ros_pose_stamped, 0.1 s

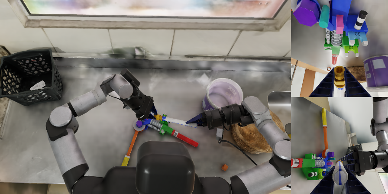R 312 -172 186, -25 93 -28, 18 33 93, 19. L 364 -23 125, -19 -54 -82, 94 -34 1, 20. Camera 7 32 1181, 40 0 -92, 3 -100 1
right_pose: {position: {x: 0.3118, y: -0.1722, z: 0.1863}, orientation: {x: 0.000, y: -0.799, z: -0.580, w: 0.156}}
right_gripper: {position: 0.0192}
left_pose: {position: {x: 0.3644, y: -0.0232, z: 0.1250}, orientation: {x: 0.781, y: 0.547, z: -0.244, w: 0.176}}
left_gripper: {position: 0.0200}

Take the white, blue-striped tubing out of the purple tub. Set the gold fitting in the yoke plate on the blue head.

right_pose: {position: {x: 0.3118, y: -0.1722, z: 0.1863}, orientation: {x: -0.001, y: -0.799, z: -0.580, w: 0.155}}
right_gripper: {position: 0.0000}
left_pose: {position: {x: 0.3633, y: -0.0262, z: 0.1261}, orientation: {x: 0.781, y: 0.547, z: -0.244, w: 0.177}}
left_gripper: {position: 0.0000}
